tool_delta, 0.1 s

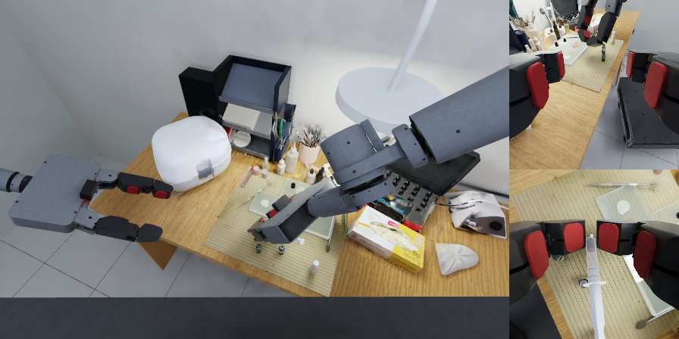R 35 686 370, -30 88 37, 75 -3 66, 2. L -251 568 333, 90 43 1, -2 5 -100, 106. Base. Head 0 50. Camera 759, 0 76 65, 100 0 0

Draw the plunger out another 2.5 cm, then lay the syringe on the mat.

R537466522515511479498 L502503494499501500500 B500500500
